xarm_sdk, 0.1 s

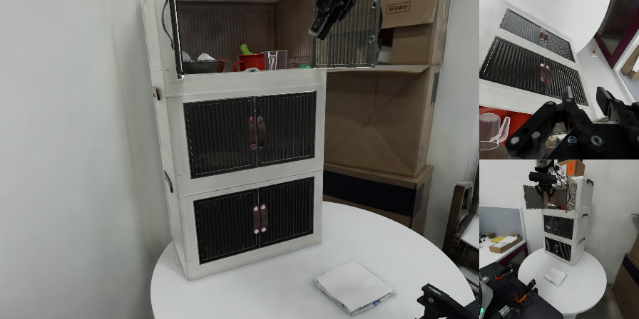R 518 38 654, 41 30 -86, -44 89 11, 36. Camera 7 499 591, 85 -44 -29, -47 -88 -5
arm.set_servo_cartesian([517.5, 37.7, 653.5, 173.0, 29.9, -157.3])
arm.set_gripper_position(353)

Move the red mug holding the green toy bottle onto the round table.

arm.set_servo_cartesian([570.1, 51.5, 662.5, 174.1, 39.1, -156.2])
arm.set_gripper_position(281)
